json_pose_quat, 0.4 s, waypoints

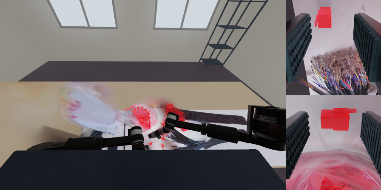R 440 -104 43, 28 18 -94, -55 83 0, 45. L 232 -85 88, 1 -28 -96, 100 4 0, 36. Base. Camera 105 -2 893, 70 -2 -72, -1 -100 2
{"right": {"position": [0.440, -0.104, 0.043], "rotation": [0.164, -0.284, 0.943, 0.047], "gripper": 0.045}, "left": {"position": [0.232, -0.085, 0.088], "rotation": [0.102, 0.684, 0.716, -0.096], "gripper": 0.036}, "base": [0.000, 0.000, 0.000]}

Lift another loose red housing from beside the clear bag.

{"right": {"position": [0.451, -0.097, 0.030], "rotation": [0.165, -0.284, 0.943, 0.047], "gripper": 0.042}, "left": {"position": [0.232, -0.085, 0.087], "gripper": 0.037}}
